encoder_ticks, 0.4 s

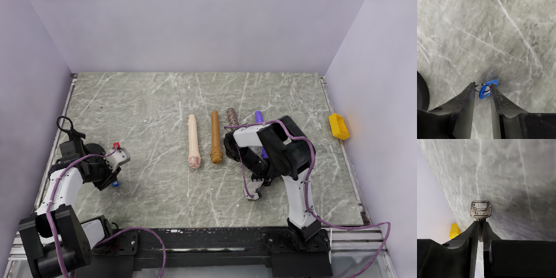R joints 33 122 67 -80 26 -113, 230 -280 28, -30 -72 -63, 25 58 -78, 6. L joints 19 64 29 -36 34 67, 216 306 52, 44 -45 -78, -80 -60 -11, 19. Camera -181 9 964, 51 -3 -86, -2 -100 3
2425,3441,2807,1134,2344,765,6,2261,2776,2380,1637,2436,2815,19

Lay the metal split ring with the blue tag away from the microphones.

2425,3447,2804,1123,2327,765,0,2263,2783,2358,1596,2423,2823,5
